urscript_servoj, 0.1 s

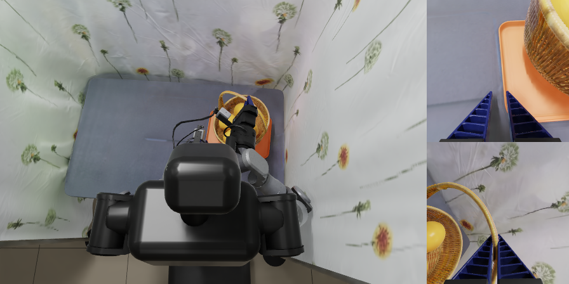R joints -17 -25 36 -143 34 85 -112, 441 -171 316, 96 -8 -28, 23 -38 90, 9. L joints -14 15 -52 -106 -22 67 35, 363 3 36, 70 -16 -69, -18 -98 4, 24. Camera -37 -48 1289, 30 0 -95, 0 -100 0
servoj([-0.2913, -0.4300, 0.6328, -2.4897, 0.5999, 1.4904, -1.9577]) # right
rq_move(234) # right
servoj([-0.2385, 0.2576, -0.9094, -1.8495, -0.3822, 1.1676, 0.6194]) # left
rq_move(197) # left

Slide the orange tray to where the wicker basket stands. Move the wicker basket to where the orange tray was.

rq_move(255) # right
servoj([-0.2084, 0.3286, -0.8995, -1.9555, -0.3583, 1.1579, 0.5692]) # left
